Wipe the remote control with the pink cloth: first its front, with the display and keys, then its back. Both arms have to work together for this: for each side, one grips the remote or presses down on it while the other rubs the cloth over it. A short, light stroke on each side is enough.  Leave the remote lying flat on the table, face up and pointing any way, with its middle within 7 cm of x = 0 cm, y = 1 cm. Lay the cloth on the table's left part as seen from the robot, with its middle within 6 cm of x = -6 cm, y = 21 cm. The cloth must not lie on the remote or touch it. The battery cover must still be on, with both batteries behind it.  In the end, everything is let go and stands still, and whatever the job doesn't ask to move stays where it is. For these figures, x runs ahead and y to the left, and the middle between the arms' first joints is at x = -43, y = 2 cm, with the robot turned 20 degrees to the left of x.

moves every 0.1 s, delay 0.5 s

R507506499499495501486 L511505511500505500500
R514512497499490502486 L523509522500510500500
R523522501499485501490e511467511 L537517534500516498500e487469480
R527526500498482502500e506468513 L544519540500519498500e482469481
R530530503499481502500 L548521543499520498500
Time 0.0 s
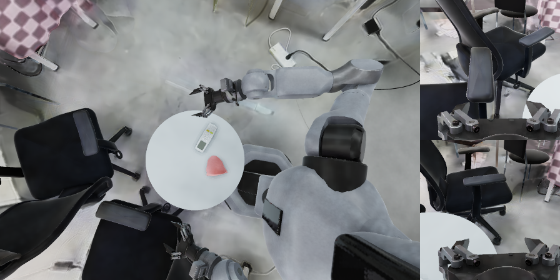C585 R475708303418557492490500600090e627663312 L452708171423558526533502594090e566668080

R530531501498481502500 L549521545500520498500
R529532501498481502500 L548522545500521499500e489500500
R529532500498481501500 L546523544500521499500e487506503
R528532499498481502500 L545524543500520498500
R526531498498480503500 L545524544500520498500
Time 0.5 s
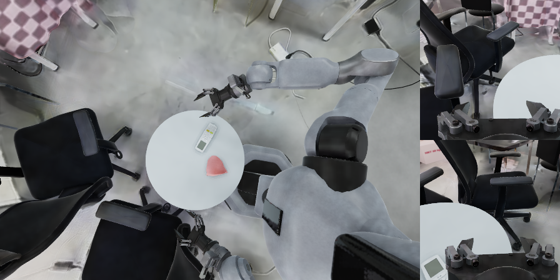C585 R483714299420552469465501594077e629653316 L466714185431558543554502584090e562660075

R524533496498481502500 L543526543500520499500
R520531496499481502500 L540527542500519499500
R513527493499484502500 L530527534499515498500
R505523493499488502500 L521526527500513499500
R501513495499494501500 L509516514500507500500e487509507
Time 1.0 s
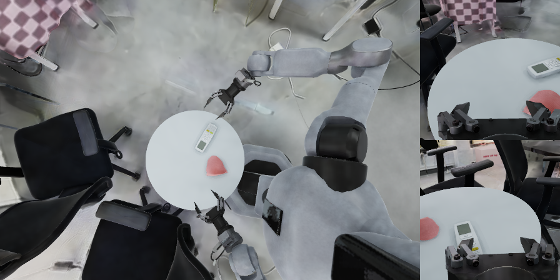C585 R497728296434545439433502574077e623651322 L490725208452559565581501559090e558663076

R499505500 L502507503e491502502
hold
hold
hold
hold
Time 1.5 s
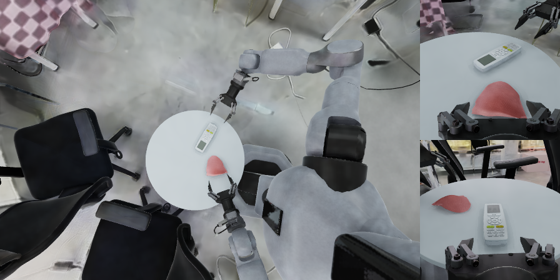C585 R505740292452541422415500552077e611659325 L506737226473560576594500534090e553674084

R497504494500499500493 L497501511
R493507487500499500493 L494503522
R489510480500500500495 L491510528
R486511477 L491517528
R487509478 L494521518
R488508481 L497520510e490508510
R491506486 L499516503e491502504
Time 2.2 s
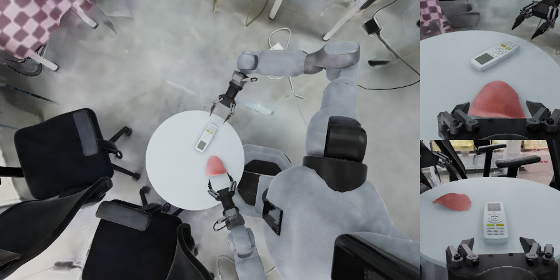C585 R504742291453541421414500551074e609661325 L506738229474560576594500533090e551676086

R493503489499499500500 L500511501
R496501495500499500460 L500506500500500500460
R498501499500500500460 L500503501500500500460
R500501500500500500460 L500501501500500500460
R499500500500500500460 L501502500499500500460
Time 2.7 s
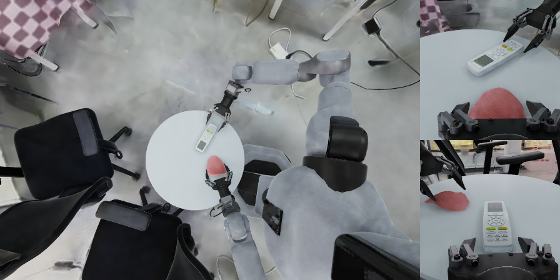C585 R499747281454541422414500551071e607668322 L503745238474560576594500533090e548685095

R500500500500500500460 L501503499499500500460
R500500500500500500460 L501503499499500499460
L501503499500500499460
L501503499
L501503498
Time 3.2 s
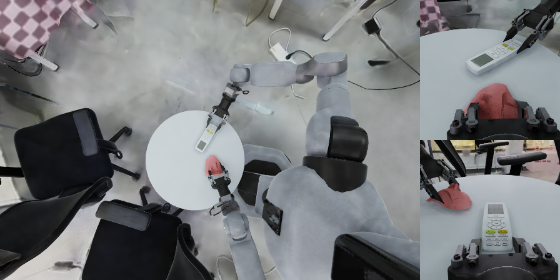C585 R497748279454541421413500550050e606670321 L502746239473559576594500533054e547685096

L501502498
L501502498
L501502499
L501502499
L501502499
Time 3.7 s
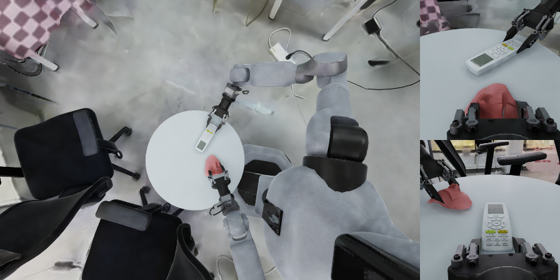C585 R497748279454541421413500550050e606669321 L502747239474559576594500533053e547686096

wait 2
R501490496500502500490 L500489499499499500490
R501481491500505500490 L500478499499498500490
R504474474500507501490 L498460499501497501490
R507473460500508501490 L494445500503496502490
R513477442499508500490 L491437496503495502460e494489490
R512479434499510501490 L489435492503494502462e490487488
R514483429498511501490 L487443490503496503463
R513485430498511501490 L488452490503497503463
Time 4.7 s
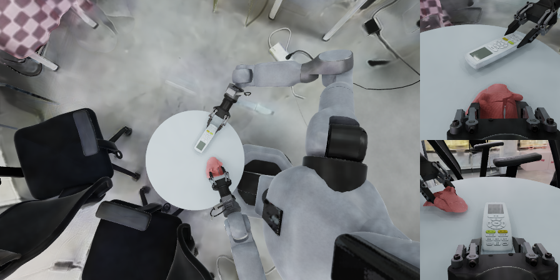C585 R497744277450541424417500555050e610666321 L503744236473562573594499535051e547684095

R512489440498509500490 L491471494502498502490
R509490450498507501490 L496483502502500502490e484490495
R504493473499504501490 L498490504e483492497
R502495488 L497489504502500502490
R499497500 L498490505
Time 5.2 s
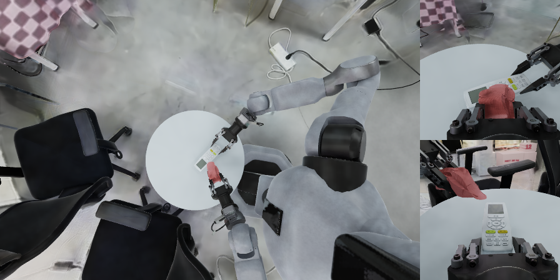C585 R502737250436542436429499571050e627661313 L500722230467562571590499543038e546679089

R499498500 L498490505
R499498500 L500493504
R499498500 L499495502
R499498500 L499497501
hold
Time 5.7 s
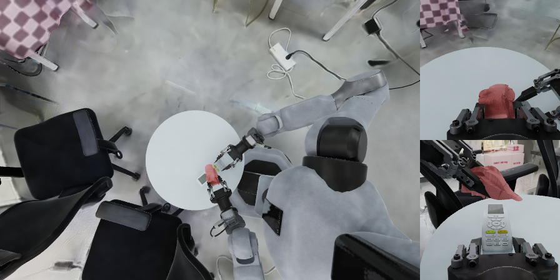C585 R506735235431541441435500576050e635664303 L499718229466562571590500544038e543676087

hold
hold
L502515502500502500490
L505531504500503500490
L501538498499500500490
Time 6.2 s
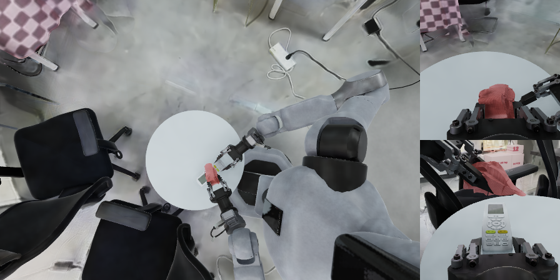C585 R505735235431541441435500576050e635664303 L498716230465560572590500544038e542676087

L497533495499498499490e494497499
L493522490499494499490e494496498
L486513485498492500490
L484512482498490499490
L482512481499488499490
L483511481499488499490
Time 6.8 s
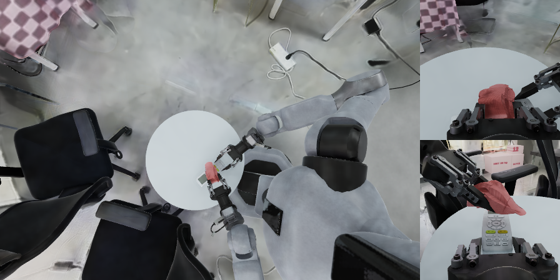C585 R505734235430541441435500576050e635663303 L499725231466559573590500543038e542676087

L484510482499488499490e503500500
L492507490499494500490e497498499
L501505498
L508503505499505500490
L514503510499509499490
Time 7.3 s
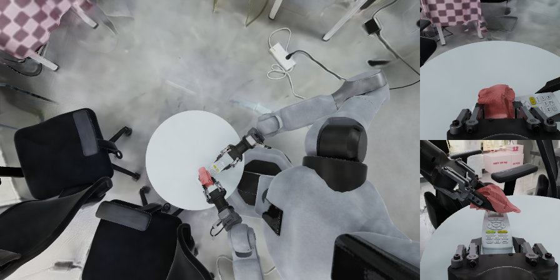C585 R505735235430541441435500576050e635663303 L491729224454559566582500557038e543675087

L516503511499510499490
L516502511499510500490e485494499
L512493508499507500490e485492498
L509483505499505500490
L504468503
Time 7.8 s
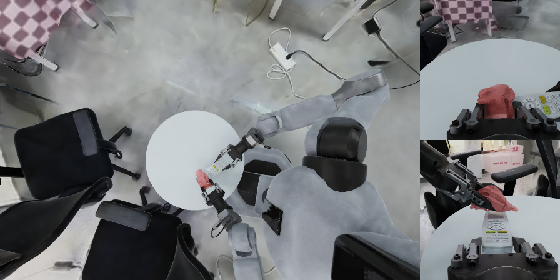C585 R505734235430541441435500576050e635663303 L490731223452559565580500560038e542675086

L501460501
L498471500
L499488501e493494498
Le494495498
hold
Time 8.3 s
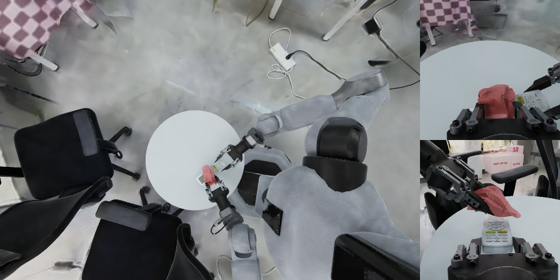C585 R505734235430541441435500576050e635663303 L496726227461561569587500549038e537673086

hold
hold
hold
R500499500509494508490 L500496499502497497490
R500497500517489517490 L500491499504495494490
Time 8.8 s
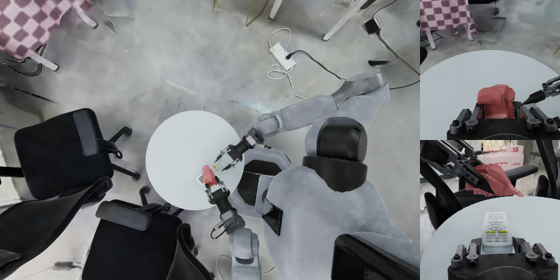C585 R505734235430541441435500576050e635663303 L496717228461560570587500549038e534671086

R500495500525485525490 L500487500504494493490
R501496499531482529490 L499486500504493493490e492497500
R501495499533481531490 L501485501505494493490e489495500
R501492498534481533490 L500485501504495494490
R502493498534481533490 L499486500504494494490
R502493497533481532490 L499485501504493494490
R501493498534482533490 L501491500504493493490e493496500
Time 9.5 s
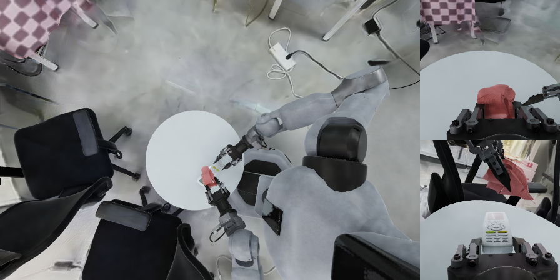C585 R505733235430539440429460557050e633662306 L495714227461560569583490555038e535671085

R501493499534483533490 L501494500505494493490e492493498
R502493498534483533490 L499504498504495494490
R502493498535483533490 L499510499504494493490
R502494497535484533490e488491517 L501515499504493492490
R502493497535484534490 L500515500504493493490
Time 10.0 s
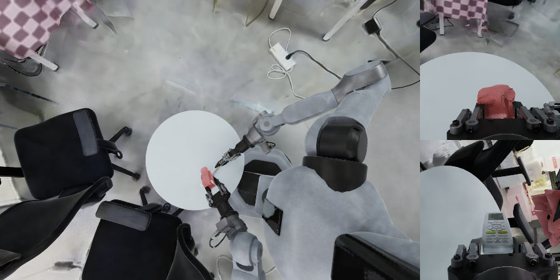C585 R505730234429535439464407489050e632659309 L495708227460560569574476563038e534671086

R502494497534484533490 L501515500503494492490
R501496500534486531490 L501515500504494492490
R501497501529489526490 L502515502503497496490
R502496500523491522490 L505518503501501499490
R502499499511495511490e492496508 L506522504
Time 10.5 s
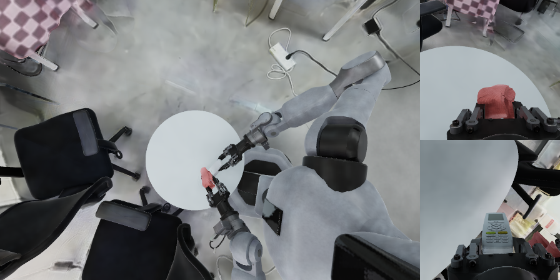C585 R505726234427530439531435431050e628656315 L495710227459559569562463569038e534670085

R501501500502499502490e490495510 L505526503500502500490
L499524497499499499490
L491520491498495498490
R499497499 L489519488497493497490
R499497499e492497507 L487521486496493496490
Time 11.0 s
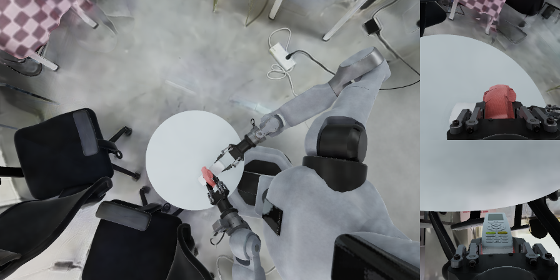C585 R506724234426526438564498423050e626654318 L496718227460559570556455569038e537672085

R499497499e491496509 L487520486496493496490
R500498499 L486520486497493497490
L494512493499497499490
L500505498
L509497506501503500490
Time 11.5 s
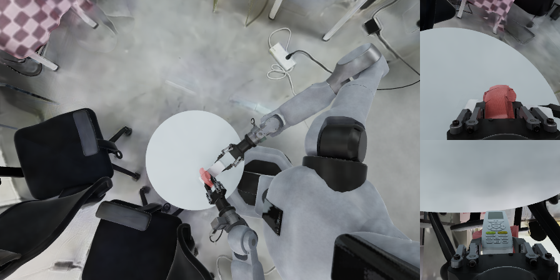C585 R506725234426527438564499423050e624653320 L493726225457561567551455573038e538673086

Re491496508 L514493510502506501490
Re490496508 L518491513502507501490
L517492512502507501490
L510484508502504501490
L503478501500500500490
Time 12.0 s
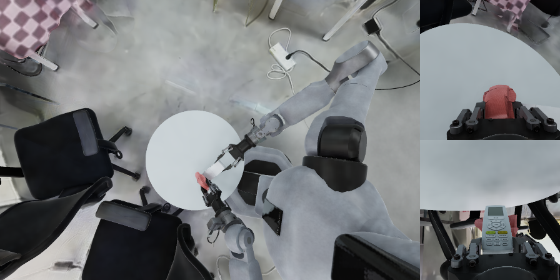C585 R506724234426526438564499424050e622653322 L488731221454564562546457578038e539674086

L494468494499497499490
R501502501e492497506 L487461491498495498490
R501502501e493497506 L489473495499497500490e499502502
L495486502e503504502
hold
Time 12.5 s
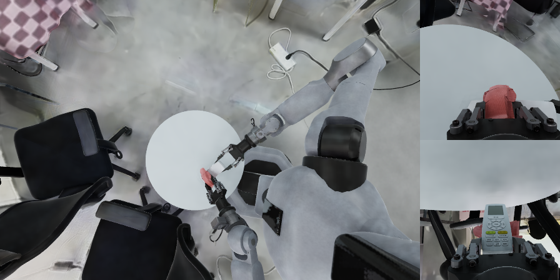C585 R506724233426526438565499424050e620652323 L494726225458561567552456573038e538673086

hold
L502500501
L502500501
hold
hold
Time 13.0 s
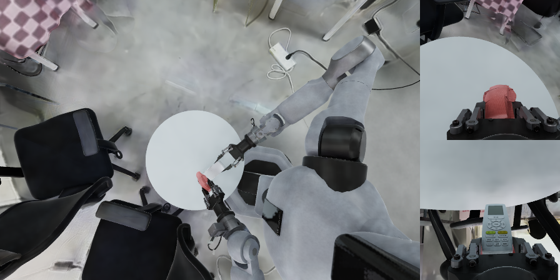C585 R506724233426526438565499424050e619651325 L490715222456563564548456576038e537672085

R497501505491504492490 L490501496498499502490
R494501509482508483490 L479502492496498504490
R492501512473510475490 L469504488494497507490
R490500515467513471490 L467506486493497508490
R488500517465515469490 L468512486493497507490
R489503517464515468490 L469516486493497507490
R488502517464515469490 L473522487493498506490
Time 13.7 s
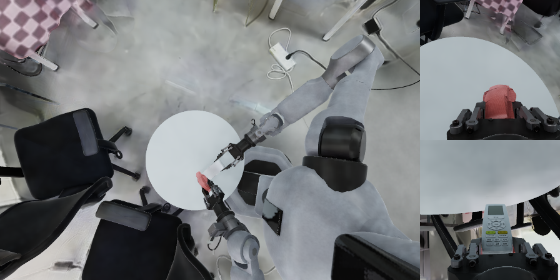C585 R505725235426527439560486421050e618650326 L489715222455564563548458577037e537672086

R487504518464516469490 L476525488493498506490
R487505519464517469490 L480529491493497507490
R487506519464518469490 L483531493493497507490
R487508519464518469490 L488535495493497505490
R487508518464518470490 L489536496493497505490
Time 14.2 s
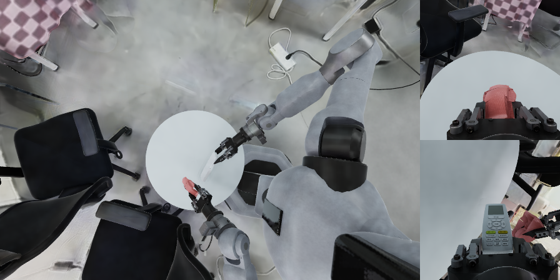C585 R500726243426531440511418444050e615648328 L474720216445564554549473583037e535674088

R486510519464519470490 L491533499494498505490
R486512519464519470490 L492530500494498505490e505517516
R487513519465519471490 L493523501496498504490e505515515
R488514518465519472490 L495518502497498502490
R490514515471517477490 L495510500
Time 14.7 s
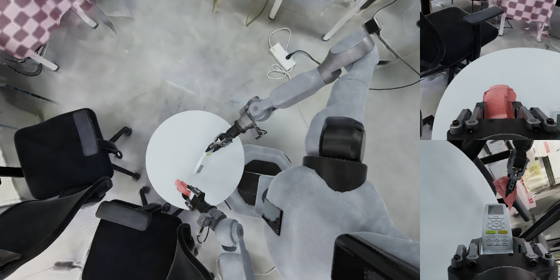C585 R494730253426535442449415514050e615650327 L465734213435562544548489587037e534679092

R491512513477514481490 L498504500
R496516507487507490490e496512495 L499504498499500500540
R498520503497502499490 L500504498499500500540
R500520500 L500502498499500500540
R500514500 L499499499500500500530
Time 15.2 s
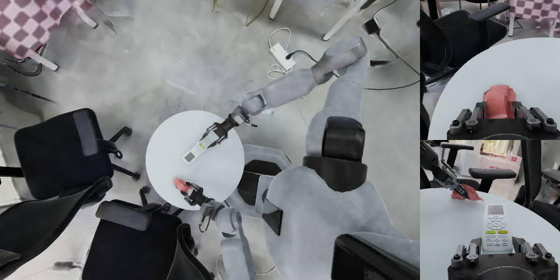C585 R488737262426538444435481573050e613656326 L461744214429559538546499589037e535685099

R499507501 L499499499500500500515
R499505500 L499499499500500500507
L498499499
L498498499
L498498499
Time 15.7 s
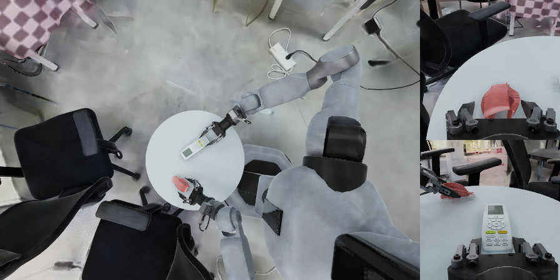C585 R486746265426539445441501581050e612662323 L461745214429560537546499589078e535686099

hold
hold
hold
R500499500500500500523 L500498499
R500499500500500500523 L500495500
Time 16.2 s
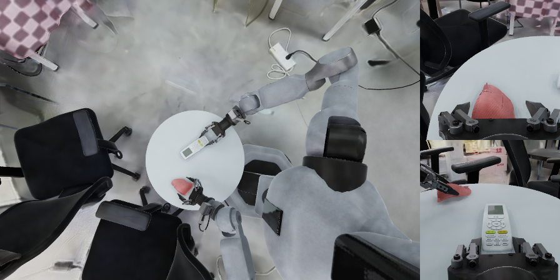C585 R486748265426539445441500581050e612664322 L461745214429560537546499589089e535685099

R500500500500500500521 L501488499
R500500500500500500507 L503483498
R504497503 L507476496
R508494506 L511472495
R519486514500500500518 L518471493
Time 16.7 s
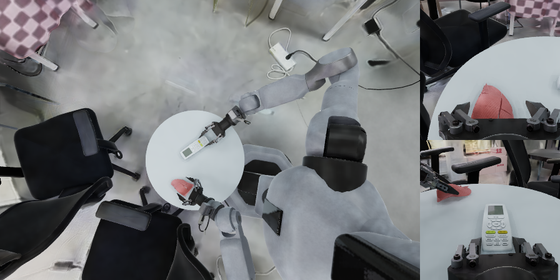C585 R486748265426538445441500581058e612664322 L461744214429560537546499589089e535685099

R526479519500500500518 L522473491
R530475522501500499513 L525479490
R531472521 L525483490
R525476516 L520490492
R519482511 L516494495
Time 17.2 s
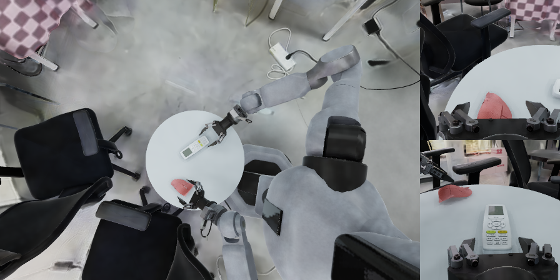C585 R489745266426538445441500581074e613659324 L464734211429560537546500589089e536682096

R510490505e507486499 L509498497
R504497501e509500496 L505501499
L501501499
L501501499
L501501500
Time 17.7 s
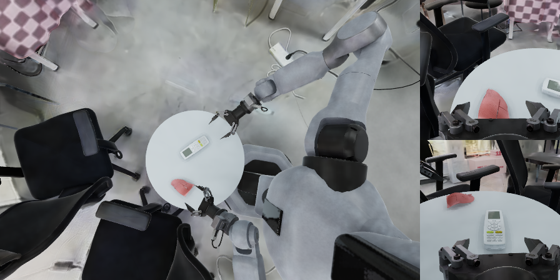C585 R501733276426538445441500581089e613636333 L474725207429560537546500589089e539678090

L502501500
hold
hold
hold
hold
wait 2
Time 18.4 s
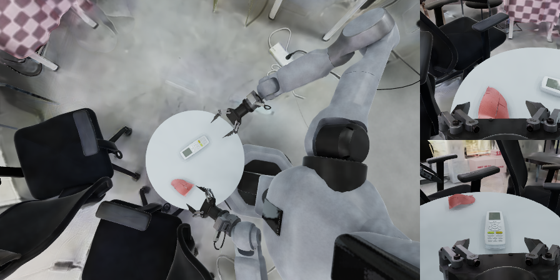C585 R503731277426539445441500581089e615632332 L475724206429560537546500589089e540677089

hold
hold
hold
hold
hold
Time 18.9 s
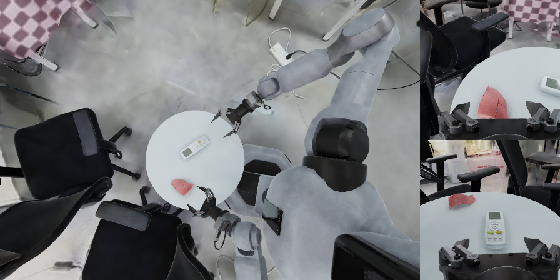C585 R503731277426539445441500581089e615632332 L475724206429560537546499589089e540677089

hold
hold
hold
hold
hold
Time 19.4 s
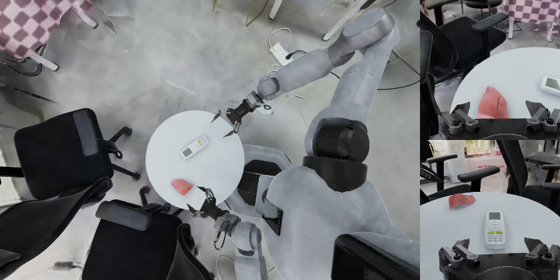C585 R503731277426539445441500581089e615632332 L475724206429560537546499589089e540677089

done
